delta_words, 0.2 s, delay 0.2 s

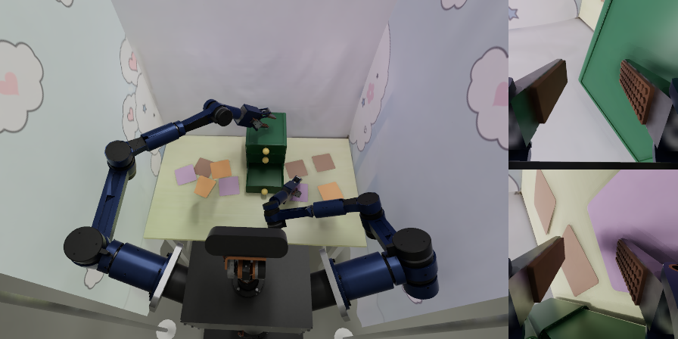R 193 1248 684, 44 64 63, -37 77 -52, 46. L 55 996 865, 68 64 36, -57 76 -29, 46. Camera 1282, -1 85 52, 100 1 0

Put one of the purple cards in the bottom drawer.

R right 9 near 18 cw 4 close 1 L tipaway 0 close 1
